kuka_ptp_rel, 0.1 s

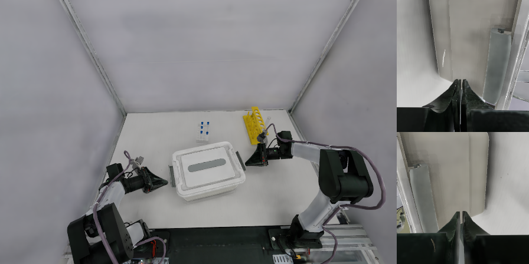R joints -3 104 56 -27 -66 10, 304 -161 95, 15 91 -38, 7 -40 -92, 0. L joints 26 72 28 -28 66 -12, 219 236 101, 52 -76 -39, 10 -40 91, 0. Camera -76 73 802, 63 0 -77, -2 -100 -2

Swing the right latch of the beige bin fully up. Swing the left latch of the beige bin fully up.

R: PTP_REL {A1 0.02, A2 0.02, A3 -0.01, A4 0.07, A5 0.00, A6 0.06}
